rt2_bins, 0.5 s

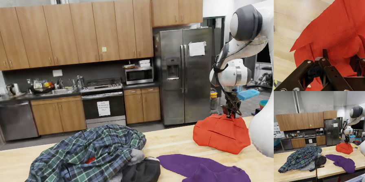R 527 -301 135, -1 0 -100, -22 98 0, 41. Camera -207 437 594, 94 -23 -26, -27 -96 -9

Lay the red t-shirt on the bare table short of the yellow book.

0 122 112 89 129 127 129 239
